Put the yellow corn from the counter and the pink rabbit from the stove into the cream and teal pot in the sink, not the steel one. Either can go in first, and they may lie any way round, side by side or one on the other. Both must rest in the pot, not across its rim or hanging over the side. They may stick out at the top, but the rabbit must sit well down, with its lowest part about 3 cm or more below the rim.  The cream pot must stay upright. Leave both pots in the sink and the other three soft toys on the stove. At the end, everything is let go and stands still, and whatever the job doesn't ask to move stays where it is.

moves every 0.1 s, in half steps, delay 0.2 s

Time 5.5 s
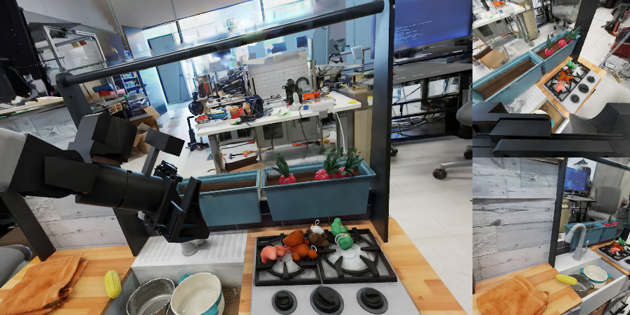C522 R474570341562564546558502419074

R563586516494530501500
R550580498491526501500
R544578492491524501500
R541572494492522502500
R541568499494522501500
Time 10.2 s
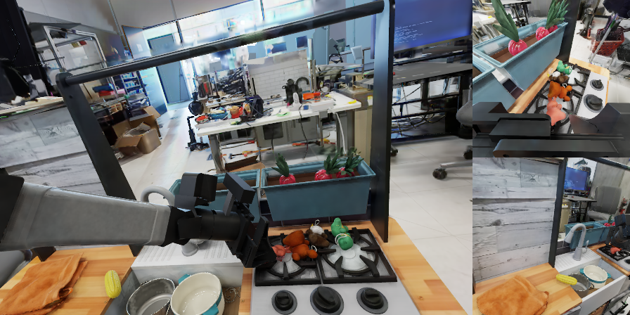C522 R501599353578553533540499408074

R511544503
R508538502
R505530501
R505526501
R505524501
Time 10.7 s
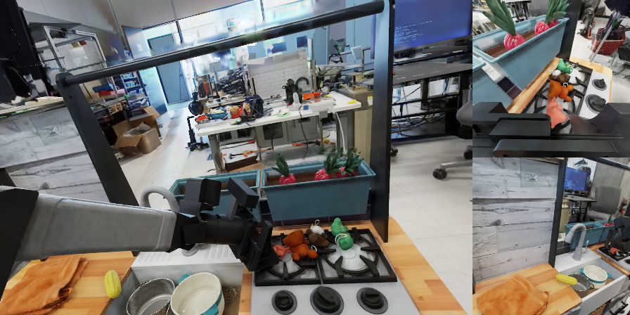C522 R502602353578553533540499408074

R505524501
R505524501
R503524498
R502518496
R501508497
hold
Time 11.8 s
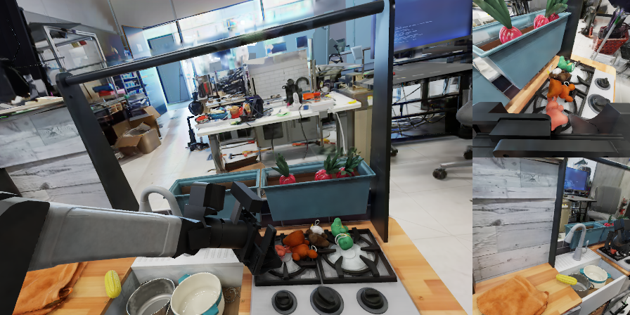C522 R503605354577554534541500409074

R498502497
R498502497
R498502497
R498504497
R498506497
R498508497
R498508497499500498460
R497508495499500498460
R497510495500500500460
R498512492498500501463
R498510492498500501470
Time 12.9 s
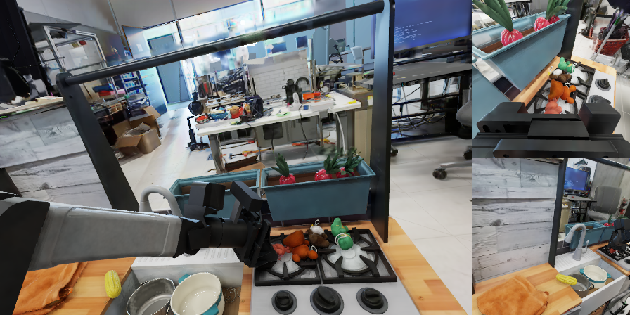C522 R504605354577553535541500409031

R496510493498500501470
R497508495498500501471
R497506495
R497492495493500511490
R494480494487500522490
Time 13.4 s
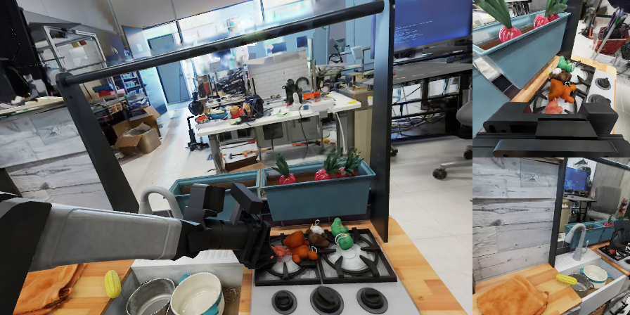C522 R503606353577553535541500409030

R488454495489500528490
R484438500494502529490
R466426497500492523490
R447418501506482518490
R434422499507468512490
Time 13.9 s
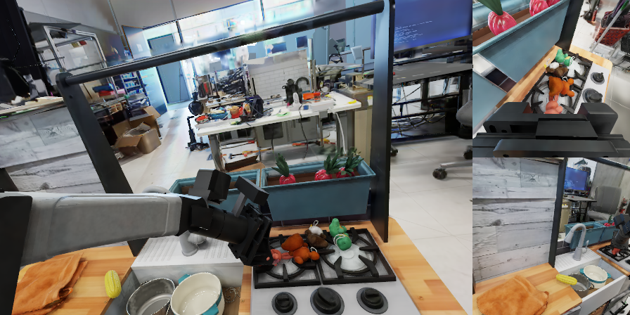C522 R498603348565571526543494410030

R426424504507458508490
R423432511508450505490
R418436518507446503490
R414442528508444502490
R413450533507442500490
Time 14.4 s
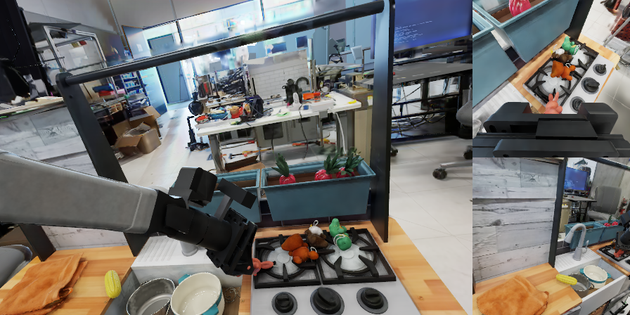C522 R484600341552577538563497422030

R414462535507442500490
R416470536507442500490
R419474536507444500490
R426472537507448500490
R443464541511458498490
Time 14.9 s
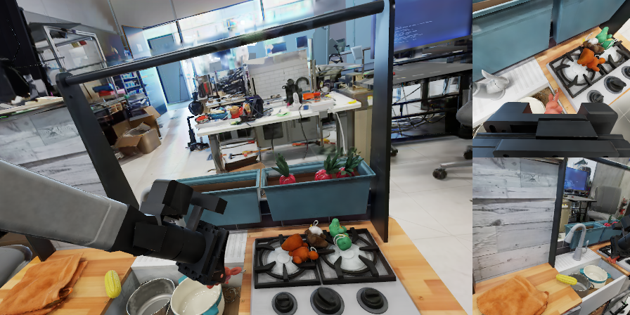C522 R468605340533580550584498446030

R453458542512464497490
R460458542512470497490
R464458538511474498490
R470458539512476497490
R473460537512480497490
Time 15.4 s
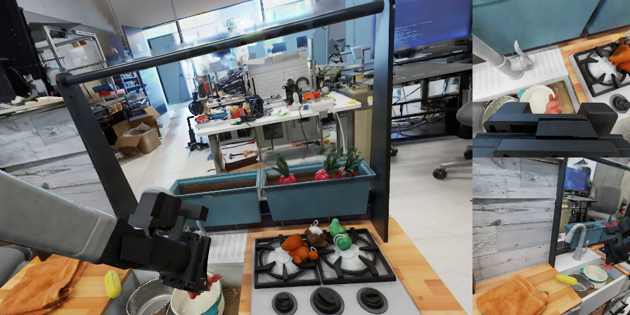C522 R460608341522581554593499462030

R479458536512484497490
R481460535511486496490
R481462535510486497490
R478464534510484497490
R477466532511484498490
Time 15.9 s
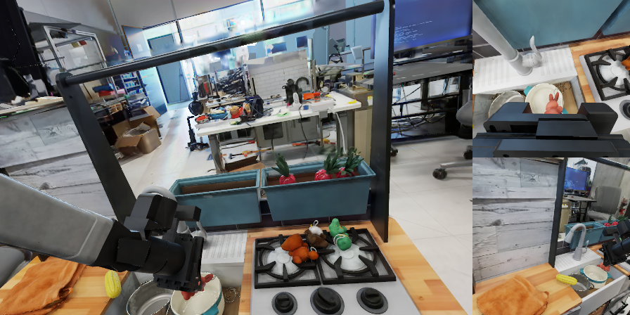C522 R456608342518581556595500470030

R481466530511488498490
R487464529511492498490
R490464529510494497490
R492462530510494497490
R493462532510496497490
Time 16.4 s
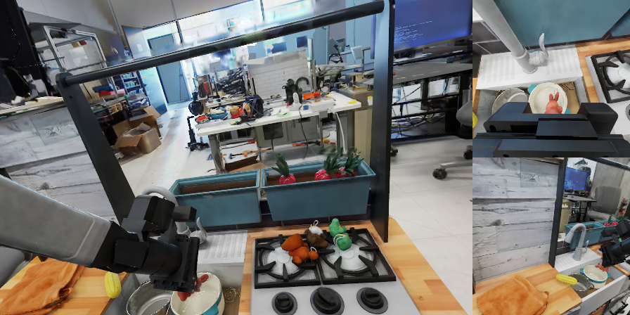C522 R454609342515581556597500474030

R493462532510496497490
R495462531511496498490
R500462528511498498490
R507466524508500498490
R507476517506500499490
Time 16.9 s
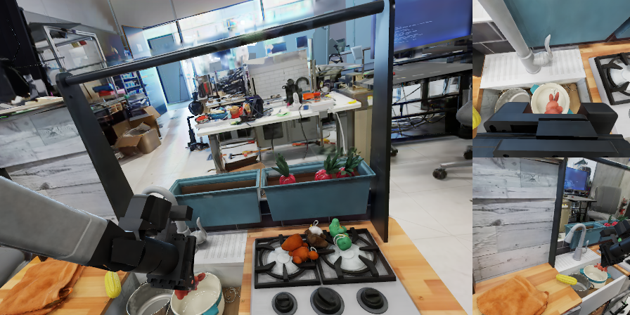C522 R452607344514580558597501476030

R506488510
R503496505
R503498505
R505498504
hold
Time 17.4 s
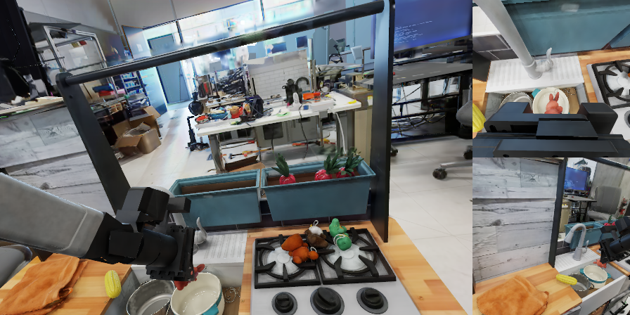C522 R453604346514579560597501477030

R501504497
R500506496
R500506496
R500506496
R498504497
R498504497
R500532500
R502560503
R503582505
R498604492494500501490
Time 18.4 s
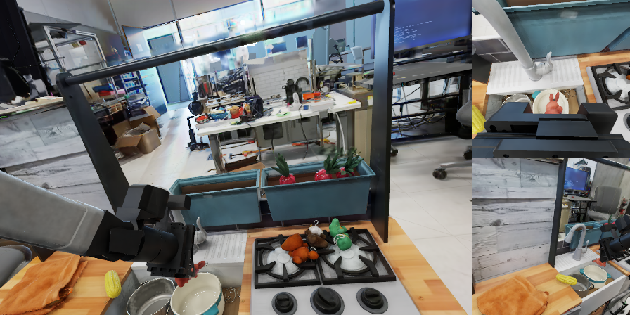C522 R454603350515576563597500477030

R492608479489500502490
R492582479490500503490
R496566486494500501490
R499556494
R498558492
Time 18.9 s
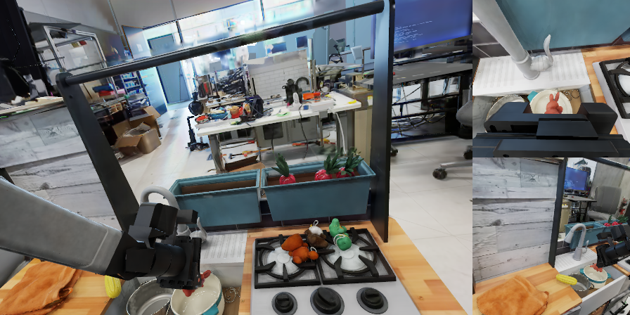C522 R454614349514577562597501477030

R495564484492500502490
R495566480492500502490
R493562481492500502490
R493562481494500501490
R494560482494500501490
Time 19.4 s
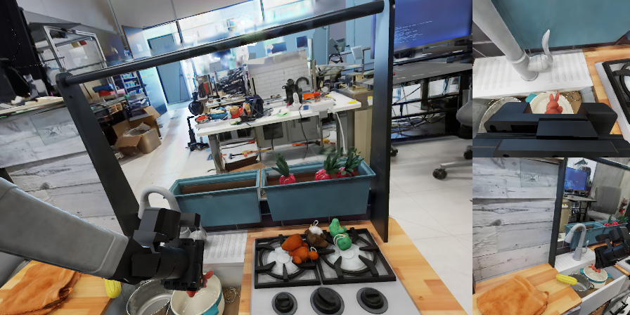C522 R455618350515577563597500477030

R493556481494500501490
R492552479492500502518
R494548478492500502518
R495546480494500501518
R494544478494500501500
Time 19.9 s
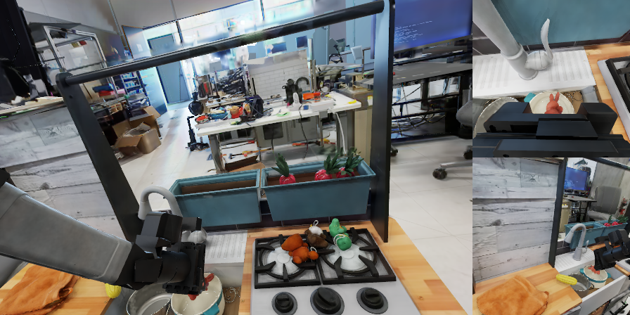C522 R455620351515576563597500477048

R492546479492500502500
R492542479492500502500
R496526486
R500506496
R501494502
